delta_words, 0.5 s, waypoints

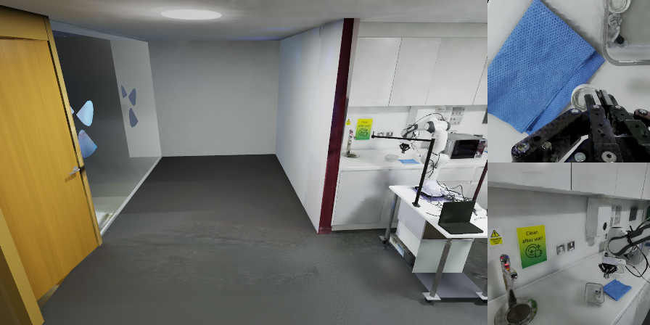R 1913 1040 2999, -4 100 7, -61 -8 79, 6. Camera 1141, 0 36 93, 100 0 0

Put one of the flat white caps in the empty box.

R right 214 down 17 away 48 tipaway 8 cw 2 tipleft 7 close 6
